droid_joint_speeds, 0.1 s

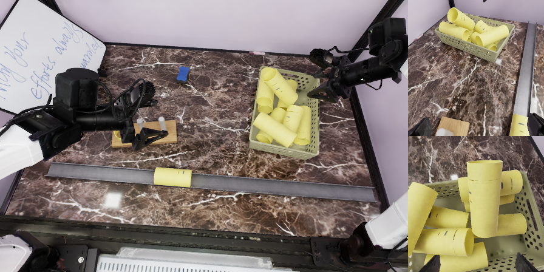R joints 0 109 98 -59 -35 -66, 437 -336 189, 31 56 -77, 91 -41 7, 70. L joints -31 84 59 -9 36 22, 309 103 221, 27 -84 -46, -95 -31 1, 90. Camera 0 5 724, 45 -3 -89, -2 -100 2

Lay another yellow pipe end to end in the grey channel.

[-0.01, 0.01, 0.01, -0.02, -0.01, 0.00, 0.23, 0.00, 0.00, 0.00, 0.00, 0.00, 0.00, 0.02]
